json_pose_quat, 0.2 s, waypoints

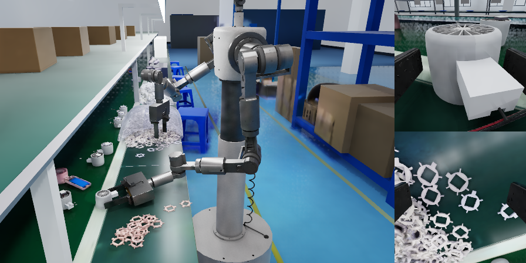R 381 -124 101, 1 0 -100, 44 90 1, 94. L 605 386 24, 94 31 -13, 32 -95 0, 80. Base. Camera 382 1403 663, -13 -93 -34, -99 13 0
{"right": {"position": [0.381, -0.124, 0.101], "rotation": [0.004, 0.226, 0.974, 0.002], "gripper": 0.094}, "left": {"position": [0.605, 0.386, 0.024], "rotation": [0.106, -0.740, -0.120, -0.653], "gripper": 0.080}, "base": [0.000, 0.000, 0.000]}

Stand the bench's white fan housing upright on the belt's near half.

{"right": {"rotation": [0.005, 0.226, 0.974, 0.002]}, "left": {"position": [0.607, 0.386, 0.020], "gripper": 0.045}}
